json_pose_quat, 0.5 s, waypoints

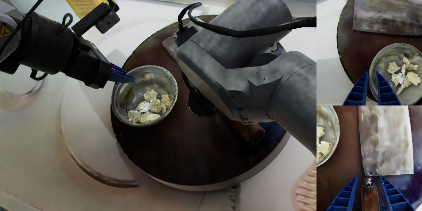R 459 82 73, 17 30 -94, 87 -50 0, 45. L 436 282 89, 30 -35 -89, -41 -89 22, 16. Camera 204 -140 693, 28 45 -85, 45 -84 -30
{"right": {"position": [0.459, 0.082, 0.073], "rotation": [0.088, -0.852, -0.493, -0.150], "gripper": 0.045}, "left": {"position": [0.436, 0.282, 0.089], "rotation": [0.150, 0.954, -0.184, 0.184], "gripper": 0.016}}

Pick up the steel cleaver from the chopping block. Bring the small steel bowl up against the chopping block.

{"right": {"position": [0.448, 0.062, 0.136], "gripper": 0.046}, "left": {"position": [0.418, 0.306, 0.150], "rotation": [0.149, 0.953, -0.185, 0.187], "gripper": 0.017}}
